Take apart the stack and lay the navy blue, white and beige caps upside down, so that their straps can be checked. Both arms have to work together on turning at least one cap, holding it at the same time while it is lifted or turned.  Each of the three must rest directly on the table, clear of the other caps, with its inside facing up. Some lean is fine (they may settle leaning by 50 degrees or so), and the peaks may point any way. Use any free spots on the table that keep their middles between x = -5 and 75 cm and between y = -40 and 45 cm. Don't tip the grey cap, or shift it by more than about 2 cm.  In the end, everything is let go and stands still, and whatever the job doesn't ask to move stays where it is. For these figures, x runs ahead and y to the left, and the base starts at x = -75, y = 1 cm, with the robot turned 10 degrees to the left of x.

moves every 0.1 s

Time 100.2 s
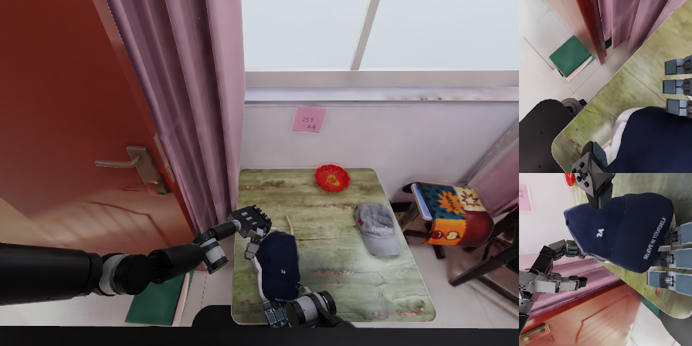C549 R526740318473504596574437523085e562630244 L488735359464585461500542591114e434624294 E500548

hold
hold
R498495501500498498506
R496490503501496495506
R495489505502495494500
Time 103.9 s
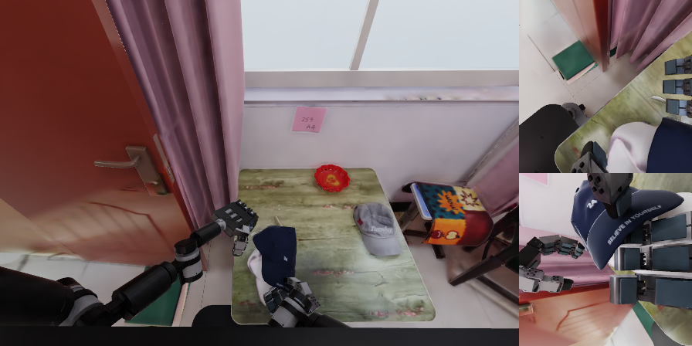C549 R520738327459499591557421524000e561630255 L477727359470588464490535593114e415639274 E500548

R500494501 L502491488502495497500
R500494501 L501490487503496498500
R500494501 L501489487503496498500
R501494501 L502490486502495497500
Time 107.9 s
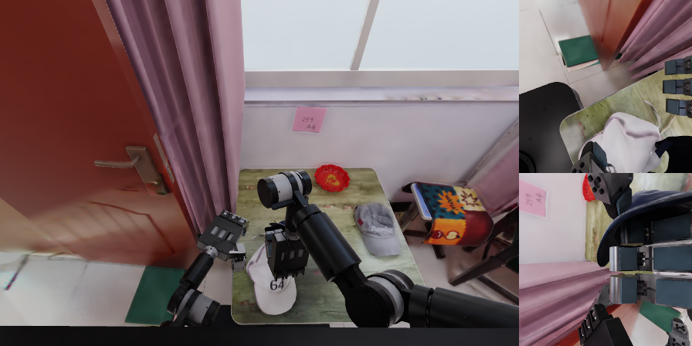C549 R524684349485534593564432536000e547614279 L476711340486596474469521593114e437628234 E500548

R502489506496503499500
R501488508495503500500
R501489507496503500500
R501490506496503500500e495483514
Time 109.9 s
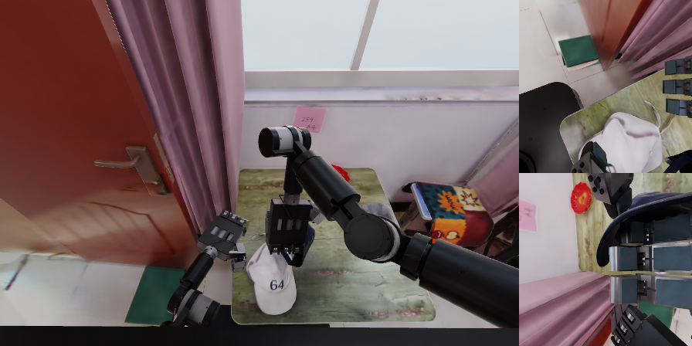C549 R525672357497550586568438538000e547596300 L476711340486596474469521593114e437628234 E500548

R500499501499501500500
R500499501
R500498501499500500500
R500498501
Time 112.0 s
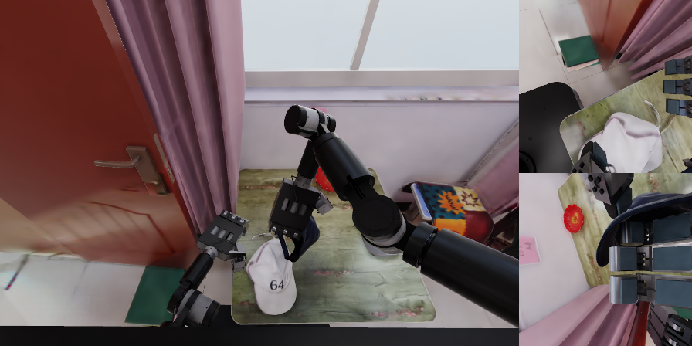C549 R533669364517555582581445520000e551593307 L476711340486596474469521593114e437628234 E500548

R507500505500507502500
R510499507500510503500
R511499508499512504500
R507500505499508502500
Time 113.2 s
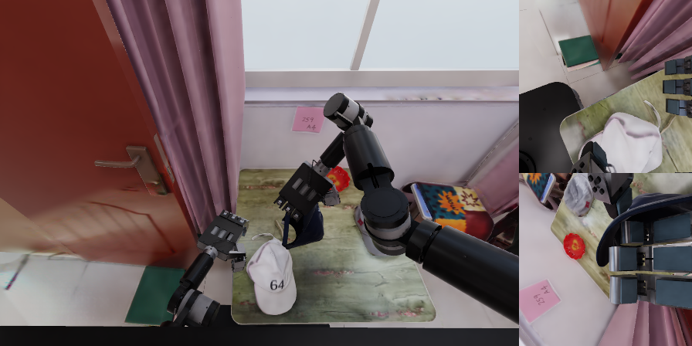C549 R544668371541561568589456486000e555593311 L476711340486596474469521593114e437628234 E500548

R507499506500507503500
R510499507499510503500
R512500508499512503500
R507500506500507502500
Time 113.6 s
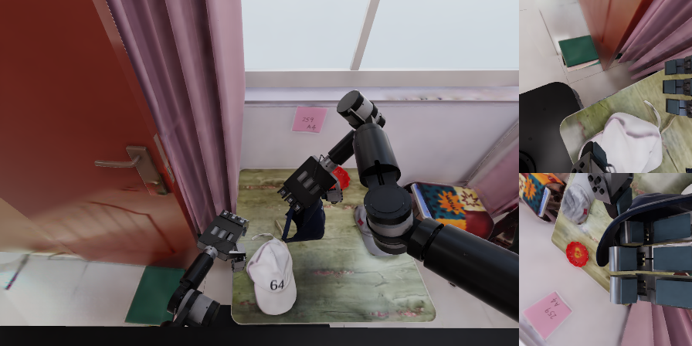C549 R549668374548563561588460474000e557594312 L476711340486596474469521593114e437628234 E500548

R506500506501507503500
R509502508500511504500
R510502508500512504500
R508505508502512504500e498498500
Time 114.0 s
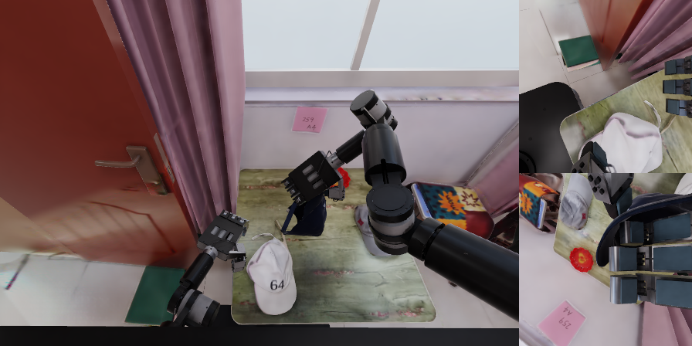C549 R552668377552565555585464462000e558594313 L476711340486596474469521593114e437628234 E500548

R506508509503512505500e497499497
R504508507503510505500
R503508507504510505500
R504510507504512505500
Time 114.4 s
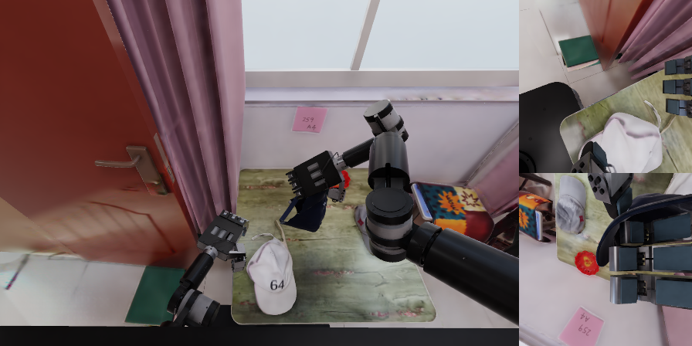C549 R555671381557567549579473446000e557595312 L476711340486596474469521593114e437628234 E500548

R504510507503511504500
R503509507503510505500e497497499
R503509508504511505500e496495499
R503510507504511505500
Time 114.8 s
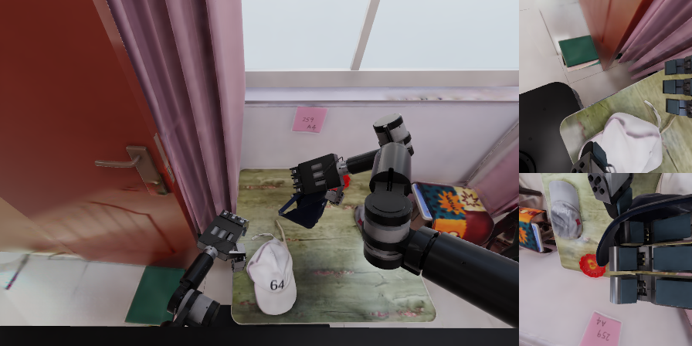C549 R557676385560568542569483430000e556595310 L476711340486596474469521593114e437628234 E500548

R504510507504511505500
R504510508504511505500
R503509507504510505500e498493502
R503509507503511505500e498489504
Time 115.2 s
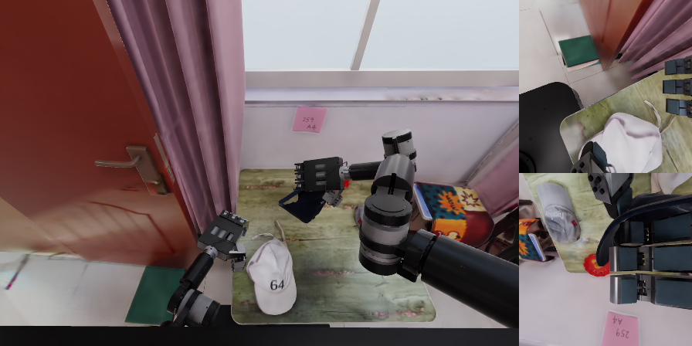C549 R559680388561571536558492419000e556595310 L476711340486596474469521593114e437628234 E500548

R503509508503512505500
R504509508504511505500
R503510507504510504500
R502510507503510504500
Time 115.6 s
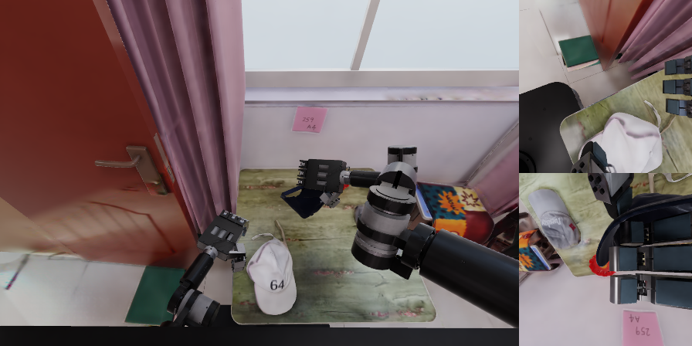C549 R561685391562572530544500410000e556591312 L476711340486596474469521593114e437628234 E500548

R502511506503510505500
R501508505503507504500
R499508504502504503500
R499512504502503502500
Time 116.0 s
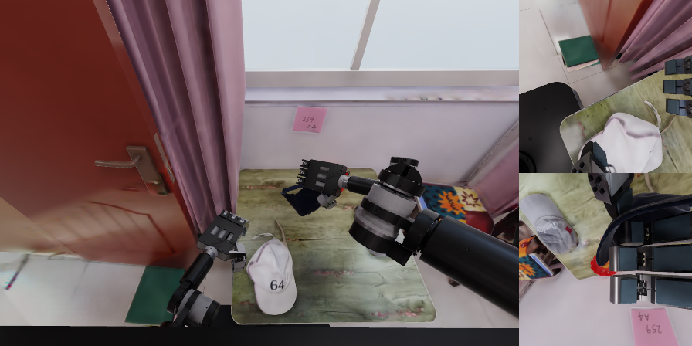C549 R561689393561574528536506407000e560587318 L476711340486596474469521593114e437628234 E500548

R500513504502504501500
R500513503502504501500
R499513503502504502500
R499514503502504502500
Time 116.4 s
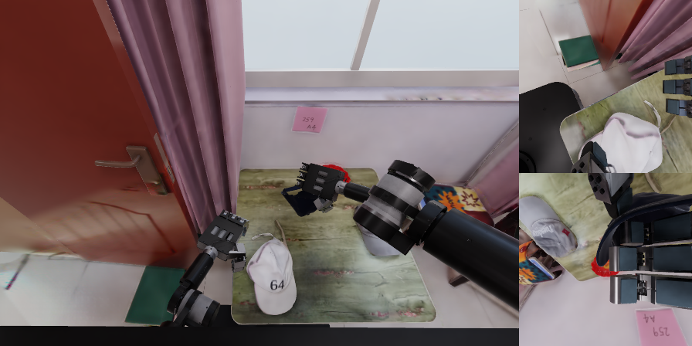C549 R560695394561574527531509405000e566587322 L476711340486596474469521593114e437628234 E500548

R499513504502504502500
R500510503501503502500
R500510502501502501500
R499513502502502501500e517507507
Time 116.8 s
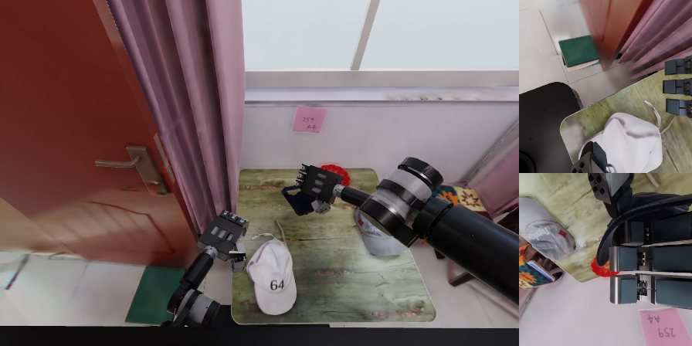C549 R560699396561574527527513405000e572590325 L476711340486596474469521593114e437628234 E500548

R498513503502503501500e519509507
R500514503501503501500
R500514503502502501500
R499514502502502501500
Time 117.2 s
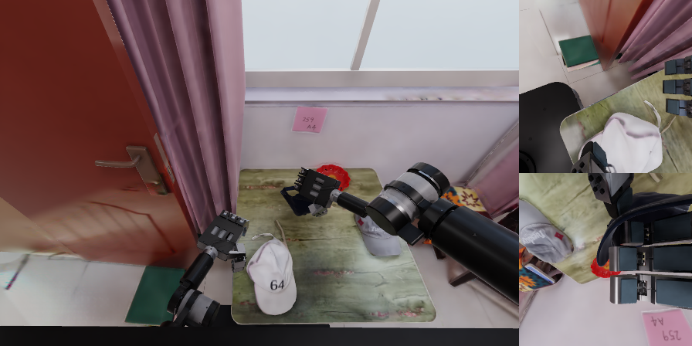C549 R559705397561574528524516404000e578595326 L476711340486596474469521593114e437628234 E500548

R499514501501503501500
R500513502502502501500
R500508501
R501508500e516507503
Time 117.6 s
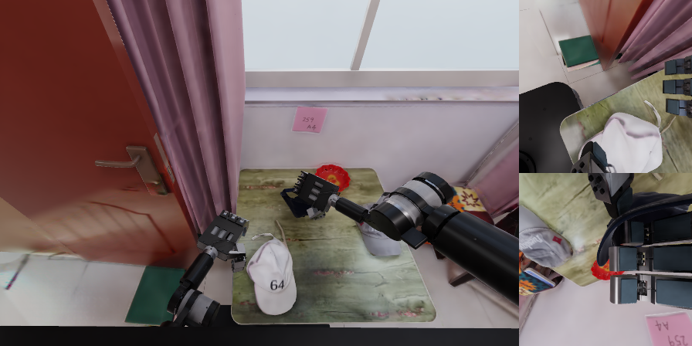C549 R559710397561574527522518404000e583600325 L476711340486596474469521593114e437628234 E500548

R500509501501501500500e519510502
R501509501
R500509500
R500508500501500501500
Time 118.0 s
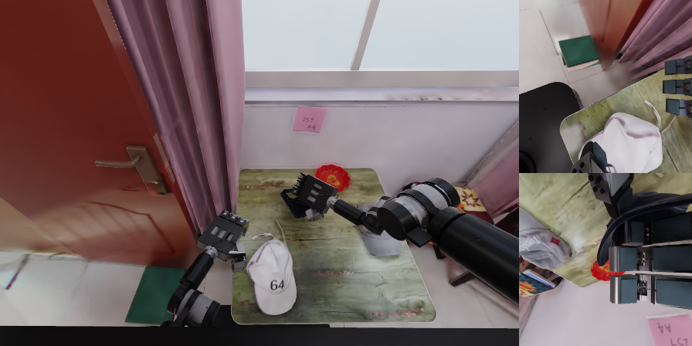C549 R559714397561574528520519404000e588604324 L476711340486596474469521593114e437628234 E500548

R501508501e517512498
R501507500e518510499
R501505501501501500500
R500505501
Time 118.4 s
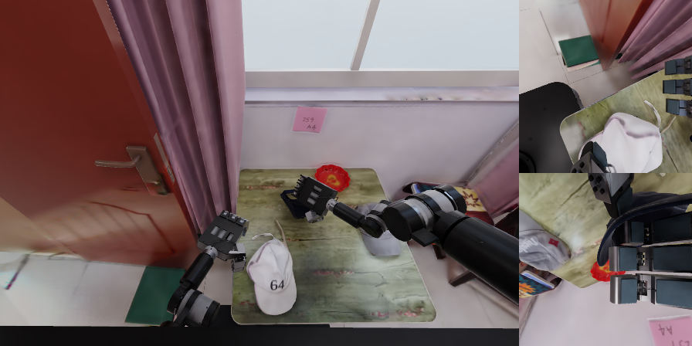C549 R559716397561574529520520404000e593608323 L476711340486596474469521593114e437628234 E500548

R500505500
R500505500e514508498
R500504501e516508498
R501503501
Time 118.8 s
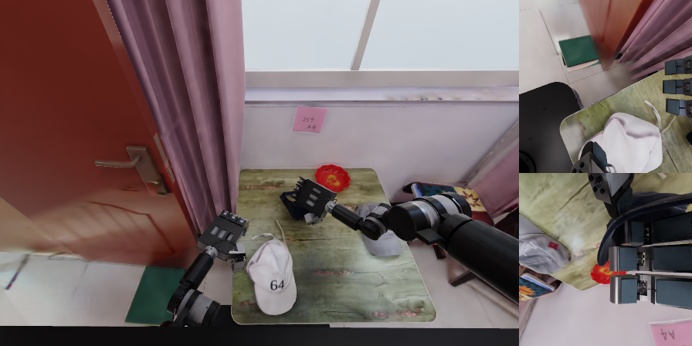C549 R559719397561574528520520404000e596612322 L476711340486596474469521593114e437628234 E500548

R500502501501501501500
R500503500
R500503500
R501503500e508506497
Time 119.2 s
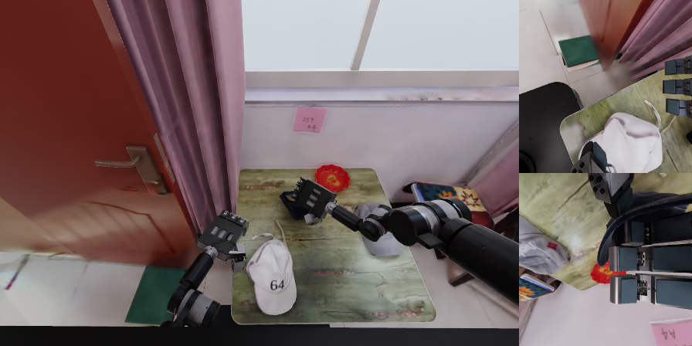C549 R558720397560575528519521404000e597614320 L476711340486596474469521593114e437628234 E500548

R501503501e509506497
R501502501
R500502500
R500503500
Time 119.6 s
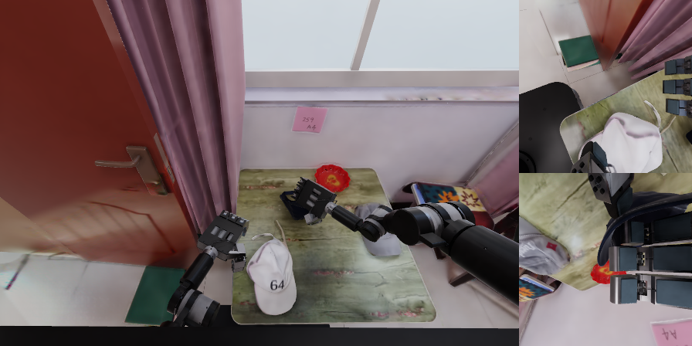C549 R559720398560575528519521404000e599616319 L476711340486596474469521593114e437628234 E500548

R500503501
R500503501
R500502500501500500500
hold
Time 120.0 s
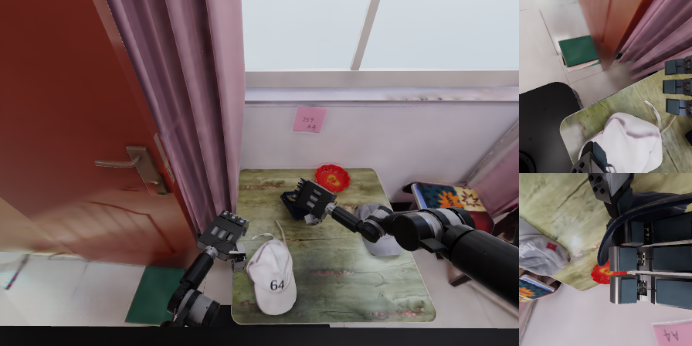C549 R559722398560574528518522404000e600618317 L476711340486596474469521593114e437628234 E500548

hold
hold
hold
hold
R500500500500500500517
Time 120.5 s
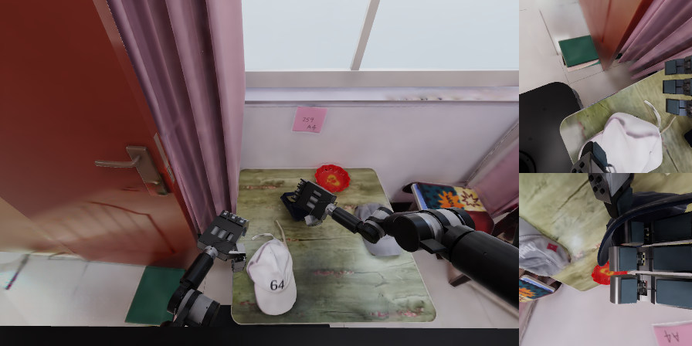C549 R559722397561574528519521404006e600618317 L476711340486596474469521593114e437628234 E500548

R500500501500500500517
R500501500500500500507
hold
hold
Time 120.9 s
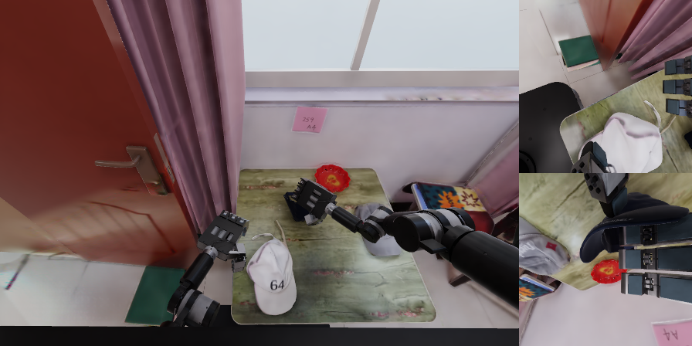C549 R559721398561574529518522404019e600618317 L476711340486596474469521593114e437628234 E500548

hold
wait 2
R498500499500500500523
R496500497500500500523
R493502494500500500528
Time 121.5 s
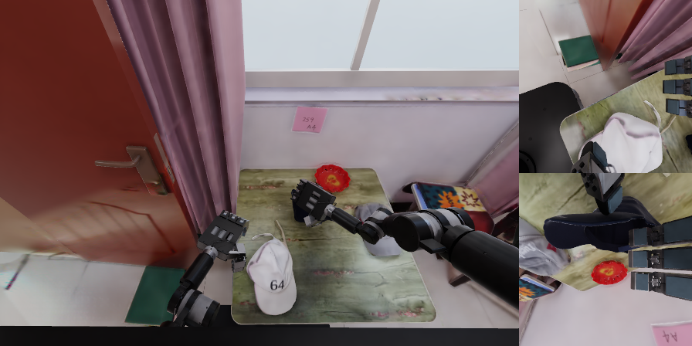C549 R558722396561574529519522404050e599618317 L476711340486596474469521593114e437628234 E500548

R490504492500500500522
R491504493500500500506
R491504493500500500510
R490505492500500501513
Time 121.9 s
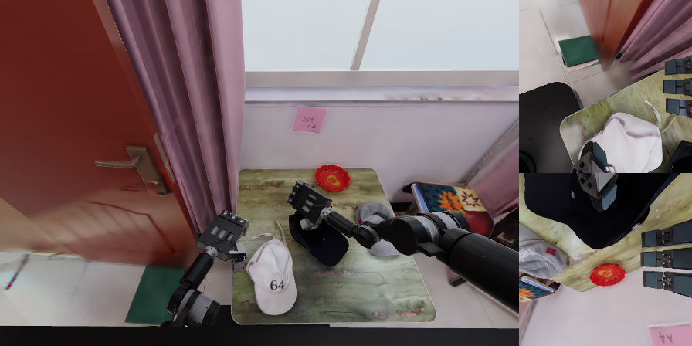C549 R554723394561574529519522404074e597619316 L476711340486596474469521593114e437628234 E500548

R489505492e501508493
R492504493
R492503493
R490503492
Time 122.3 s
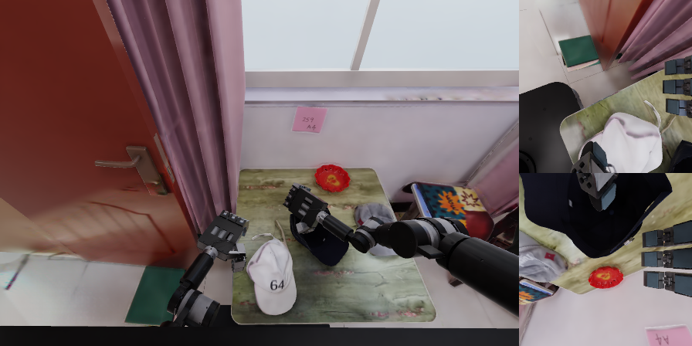C549 R550724391560574530519523404075e597622313 L476711340486596474469521593114e437628234 E500548

R489504491
R489504491
R492503494
R492500494
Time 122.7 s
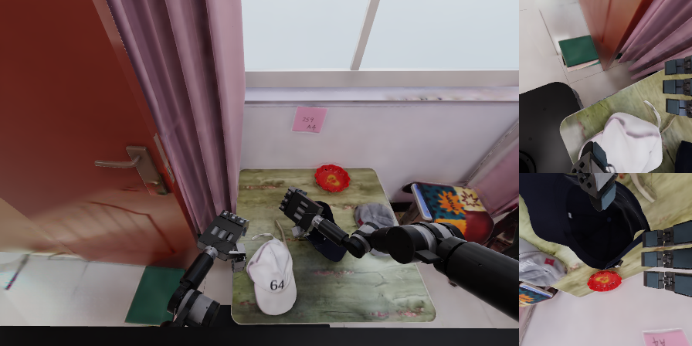C549 R546726388560574530519523404075e595623312 L476711340486596474469521593114e437628234 E500548

R490498492
R489498491e502499503
R489497492e503500502
R489497492
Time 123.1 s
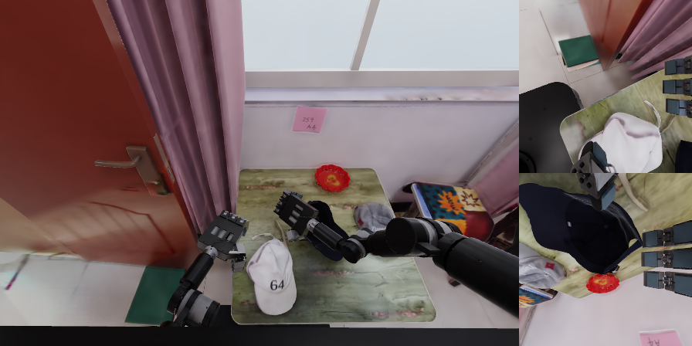C549 R541725383560574529519522404075e594622313 L476711340486596474469521593114e437628234 E500548

R493499495
R486486490
R477473481
R476461484500501501507
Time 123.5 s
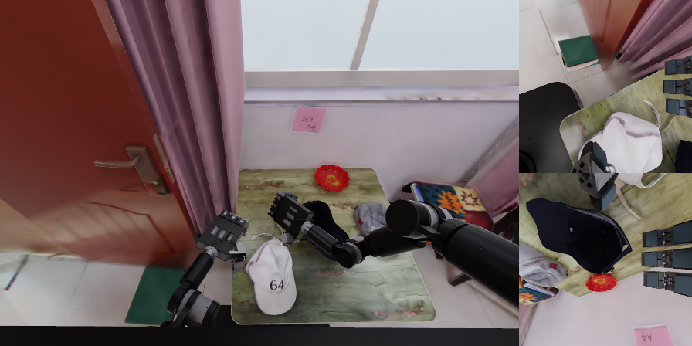C549 R534717377561574530520522405078e594615319 L476711340486596474469521593114e437628234 E500548

R480455488500501500507e511474524
R486450493500500501506e519473524
R494449497499501502506
R498471500
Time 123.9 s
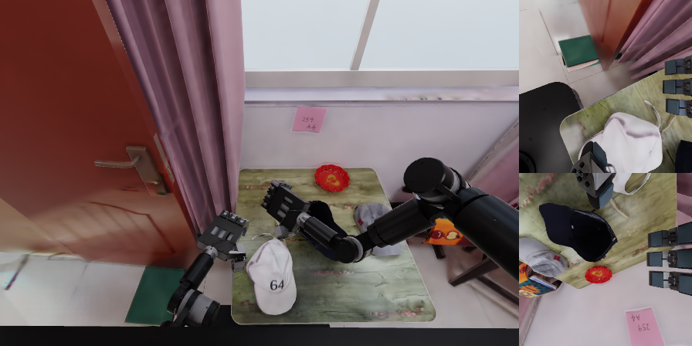C549 R529699374561574529520522404086e598604328 L476711340486596474469521593114e437628234 E500548

R500492502
hold
hold
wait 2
R501502500e500501500
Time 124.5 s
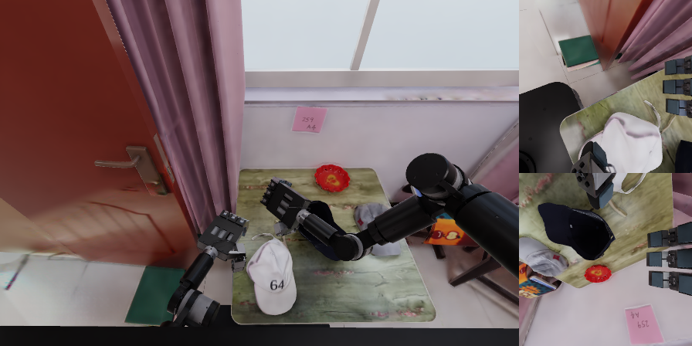C549 R528696375560575529519522404086e599602329 L476711340486596474469521593114e437628234 E500548

R504504500501499499500e499501499
R508506501502499497500e499501499
R513508502502499496500e498501499
R517511503503498496500e498500499
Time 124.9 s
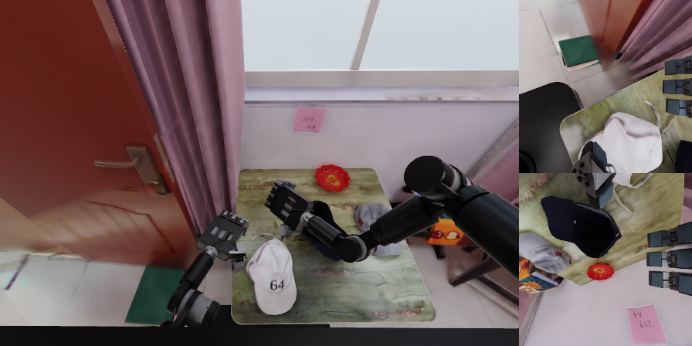C549 R534699375563571531521523405086e598603329 L476711340486596474469521593114e437628234 E500548

R520512504504498495500e497501498
R522513504504497495500e496501498
R524513505505496494500e496501498
R526511506506495493500e495501498
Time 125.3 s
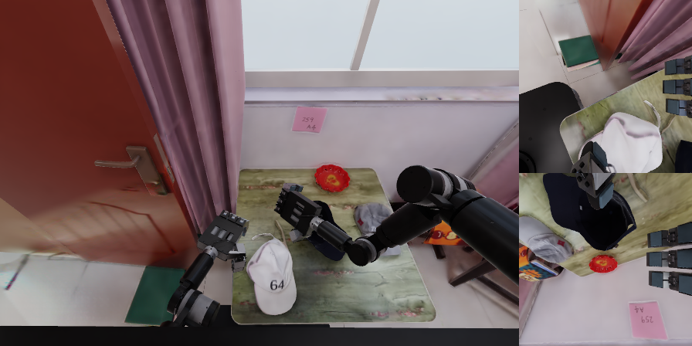C549 R544705377567563539527528408086e597603328 L476711340486596474469521593114e437628234 E500548

R526510507506494493500e495500498
R526508509506492493500e494500498
R525506509506491493500e493500497
R522503510507490492500e491501497
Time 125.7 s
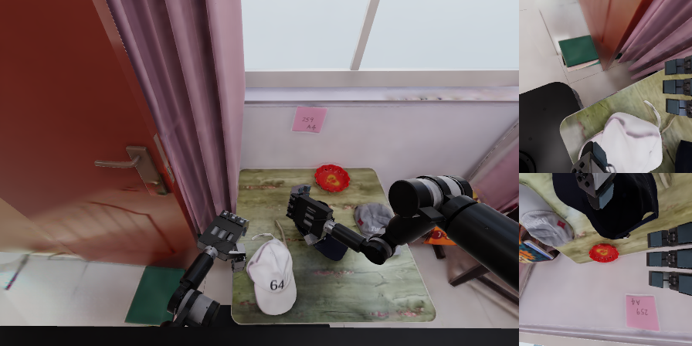C549 R556708381568552552541532415086e594603327 L476711340486596474469521593114e437628234 E500548

R519500510507488492500e490501496
R516498510507486492500e489501496
R510496509506484493500e488501495
R505495507505483493500e488501495
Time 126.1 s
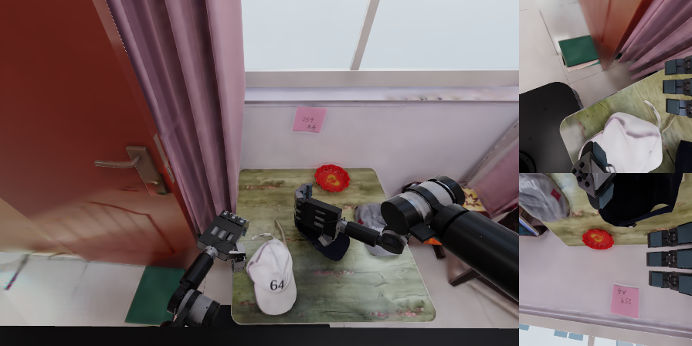C549 R562707385562540568559534427086e590603326 L476711340486596474469521593114e437628234 E500548

R501493505505482492500e486501494
R497493503504480492500e485501493
R492494500502479491500e485501493
R489494496501479490500e483500492
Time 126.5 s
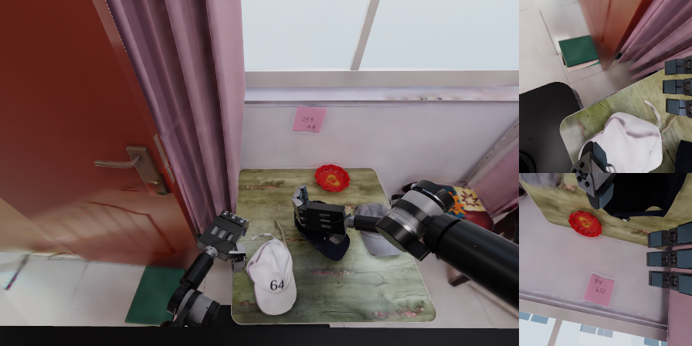C549 R561704387541529587583527452086e583604322 L476711340486596474469521593114e437628234 E500548

R485495492500478491500e483502491
R483497488499477490500e483503490
R483498485498477488500e482502489
R483499481497478488500e482502488
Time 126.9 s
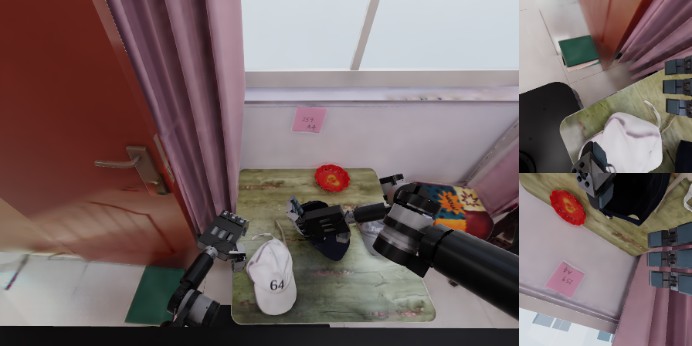C549 R554702382514527595598511482086e576605318 L476711340486596474469521593114e437628234 E500548

R483501479496478487500e483503488
R485503477496478486500e484504487
R488503475496479486500e484504486
R492503474496480485500e484504486
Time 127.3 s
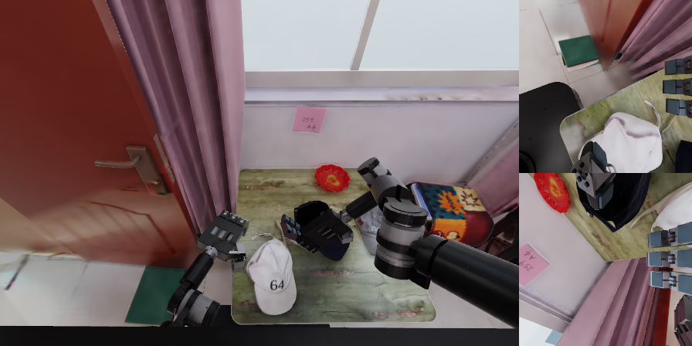C549 R548703372490533594599490514086e568606312 L476711340486596474469521593114e437628234 E500548

R494504474496481484500e485504486
R497504475496483484500e486504486
R499503476496484484500e487505486
R501502478497485484500e488505486
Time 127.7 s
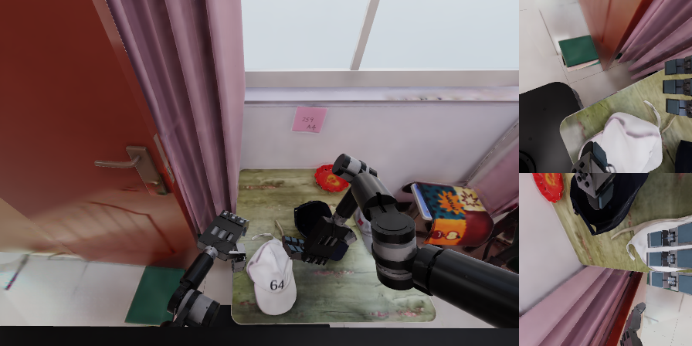C549 R547705361476543587587469539086e562608306 L476711340486596474469521593114e437628234 E500548

R503501481498486485500e489504486
R504500483498487485500e490504488
R505500485499488486500e491504488
R505499487500490487500e492503488
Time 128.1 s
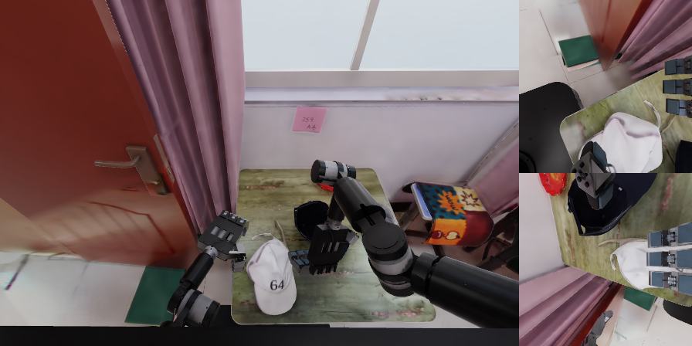C549 R549705354471551581569452554086e558609301 L476711340486596474469521593114e437628234 E500548

R506498489500491488500e493503490
R505498491500492490500e495503492
R505498494500494491500e496502494
R503498495500496493500e497502495
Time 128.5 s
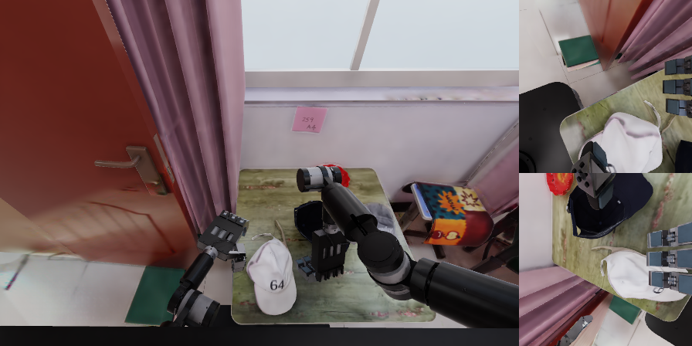C549 R551704351471555578556443561086e556610297 L476711340486596474469521593114e437628234 E500548

R502498497500497496500e498502496
R501499498500498498500e499501498
Re499500499
hold
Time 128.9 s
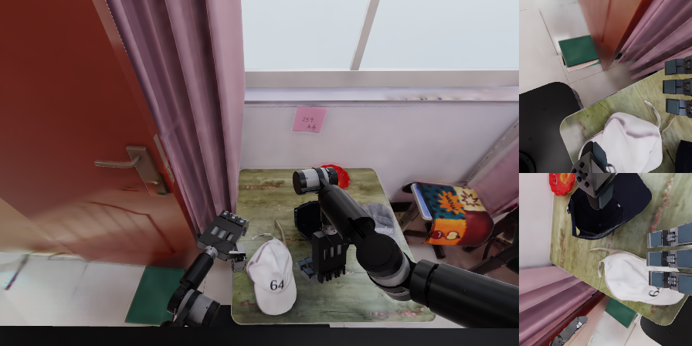C549 R552703350471556578552441562086e555611296 L476711340486596474469521593114e437628234 E500548

hold
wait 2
R498502495501500500506
R496504490502500500506
R494506487
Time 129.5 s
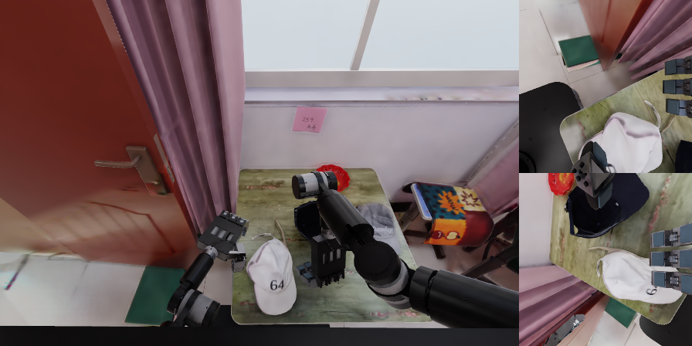C549 R550705347471555578552441561091e553612292 L476711340486596474469521593114e437628234 E500548

R494505487501500501500
R495505488502500502500
R495505487e499512480
R494505487502500500500e501513480
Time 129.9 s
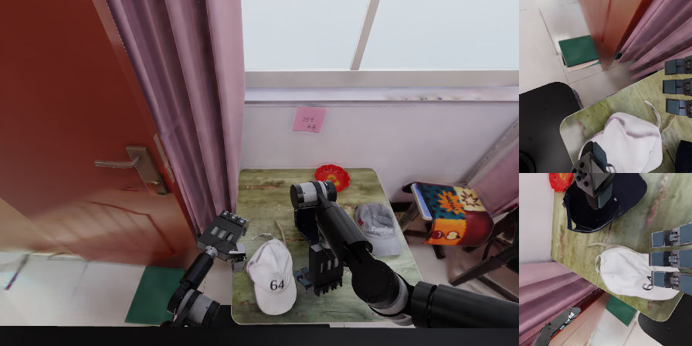C549 R548706342470553580553440560091e552615285 L476711340486596474469521593114e437628234 E500548

R494505488
R496505488501501501505
R495505488502501501505
R494505488502500501500
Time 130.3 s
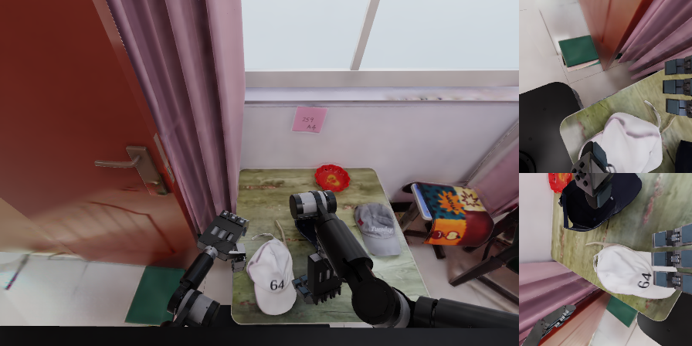C549 R547708338471551581554438558096e551617279 L476711340486596474469521593114e437628234 E500548

R494505487502500501500e505512482
R495505487e507514481
R494507486501500501500
R495506488502500501500
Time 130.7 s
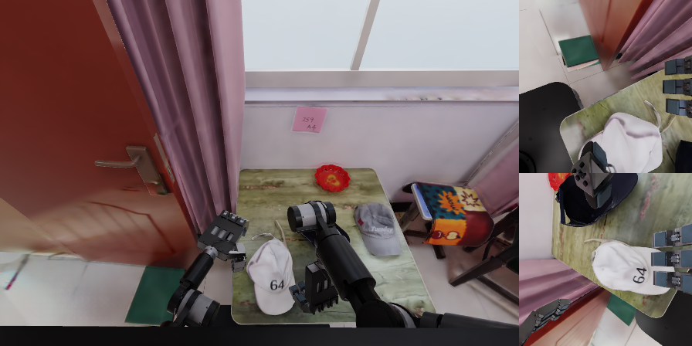C549 R545711332471548583555437556095e552621271 L476711340486596474469521593114e437628234 E500548

R495504490
R495504489502500501505e507510485
R495505488502500501505e509512482
R496507486501500501500
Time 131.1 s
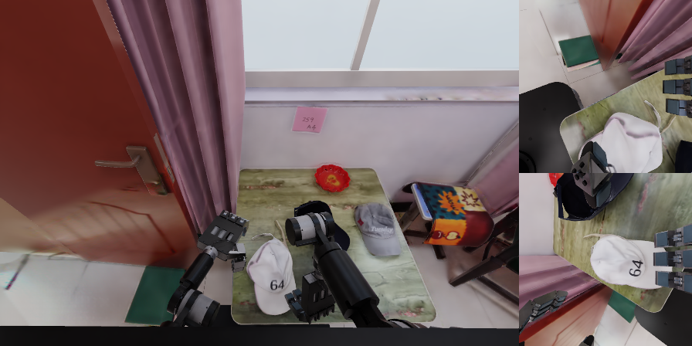C549 R542713327469545584556437554100e553624264 L476711340486596474469521593114e437628234 E500548

R495506488502500501500
R496505488
R495505487502500501500
R495505488e506506483
